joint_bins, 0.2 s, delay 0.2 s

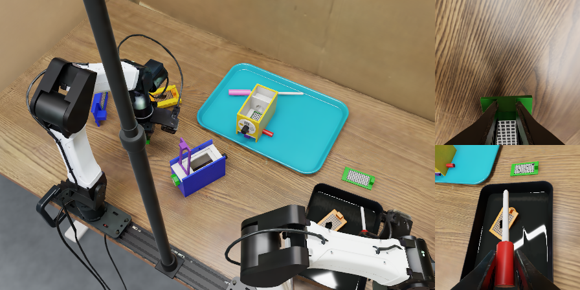R joints -61 77 55 -71 -47 -71, 206 -371 182, 63 36 -69, 24 -93 -27, 15. L joints 3 94 54 -51 -1 67, 259 265 57, -3 0 -100, -90 -42 2, 16. Camera -259 -285 1067, 48 29 -83, 51 -86 -1

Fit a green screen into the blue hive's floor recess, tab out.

128 128 128 128 128 128 0 110 138 161 106 132 89 0
